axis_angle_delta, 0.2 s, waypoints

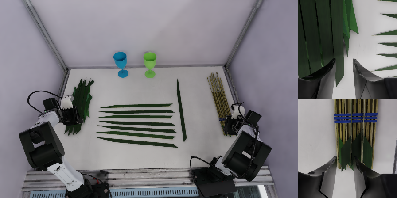R 220 -464 39, 62 -7 -78, -13 -99 -1, 27. L 384 365 46, 49 -31 -82, -13 -95 28, 27. Camera -132 26 985, 54 -7 -84, -14 -99 -1

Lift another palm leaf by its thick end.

right position: -0.2 0.7 1.3; rotation: 0.32 0.94 -0.12 7.4; gripper: 3.6
left position: -0.5 -0.5 1.2; rotation: -0.63 0.71 0.32 1.2; gripper: 3.6
